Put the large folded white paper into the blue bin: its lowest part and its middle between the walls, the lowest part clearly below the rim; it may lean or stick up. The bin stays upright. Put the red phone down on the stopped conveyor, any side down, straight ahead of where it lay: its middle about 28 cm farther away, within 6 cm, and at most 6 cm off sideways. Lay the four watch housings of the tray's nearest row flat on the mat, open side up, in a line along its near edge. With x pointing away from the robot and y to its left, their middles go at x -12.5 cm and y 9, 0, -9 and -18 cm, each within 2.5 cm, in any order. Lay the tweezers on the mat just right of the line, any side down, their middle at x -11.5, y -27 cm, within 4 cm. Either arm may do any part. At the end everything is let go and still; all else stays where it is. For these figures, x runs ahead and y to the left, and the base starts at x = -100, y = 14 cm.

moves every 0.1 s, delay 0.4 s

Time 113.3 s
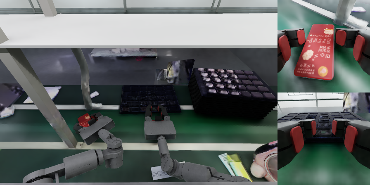C543 R530689413497523597600501502056e575620272 L408694388441550563574503567060e422623277 E500543

Re506500504
R502501500
hold
hold
hold
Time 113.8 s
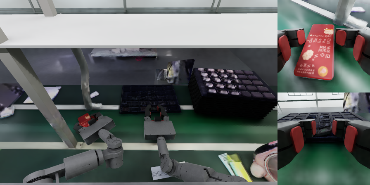C543 R529689413497523597600502503059e573620272 L408694388441550563574504567060e422623276 E500543

hold
hold
hold
hold
R500499500500500500506
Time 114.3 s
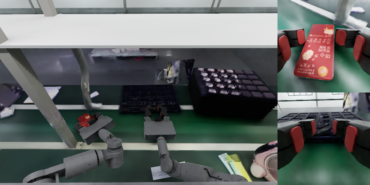C543 R529689413497523597600501503060e574620272 L408694388441550563574504567060e422623276 E500543

hold
hold
hold
hold
hold
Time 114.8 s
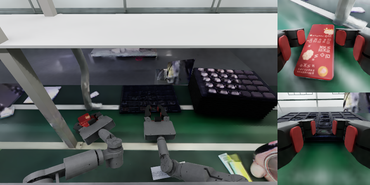C543 R529689413497523597600501503058e574620272 L408694388441550563574504567060e422623276 E500543

L500500500500500500540
L500500500500500500540
L500498500500500500540
L500495500500500500507
L501488501500500500527
L503481502500500500512
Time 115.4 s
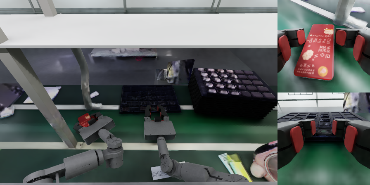C543 R529689413497523597600501503059e574620272 L408694388440550563574504567093e422623276 E500543

L504479503
L505479503
L505479503
L505480503
L503488502
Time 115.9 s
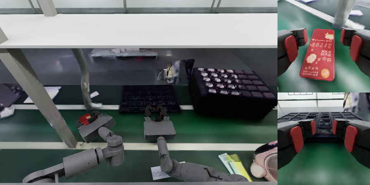C543 R529689413497523597600501503059e574620272 L408687389440550563574504567106e422623277 E500543

L500497500
hold
hold
hold
hold
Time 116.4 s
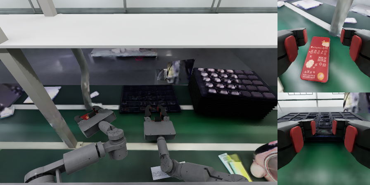C543 R529689413497523597600501503059e574620272 L411679390440550563574504567106e423622278 E500543

R500501501500500500460
R500501502500500500460
R499500504500500500464
R498501504500499500484
R497500505500499500487e497498501
R499498507500500500487
R500493505500500500487
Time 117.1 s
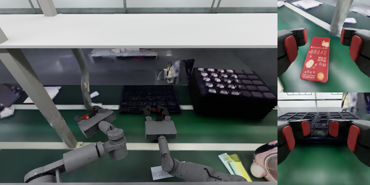C543 R531690414498523597600500502026e573619272 L411679390441550563574504567106e423622278 E500543

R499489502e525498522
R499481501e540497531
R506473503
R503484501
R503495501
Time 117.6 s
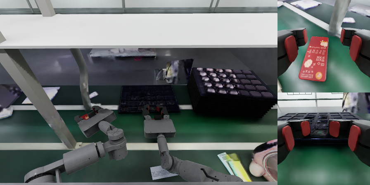C543 R527689415496524597600501504024e573618273 L411679390441550563574504567106e423622278 E500543

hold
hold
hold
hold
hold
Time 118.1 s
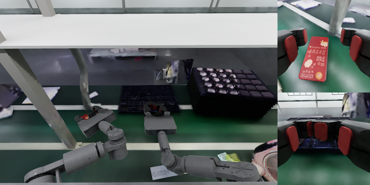C543 R529681416496523597600501503000e584617281 L410679390440550563574504567106e423622278 E500543

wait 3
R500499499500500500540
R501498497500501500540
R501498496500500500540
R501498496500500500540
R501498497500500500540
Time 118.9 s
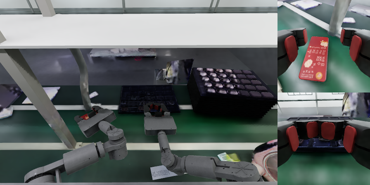C543 R529682416496524597600501503003e584618281 L410679390440550563574504567106e423622278 E500543

R501498497500500501532
R501498496500500500532
R501499498500500500508
hold
hold
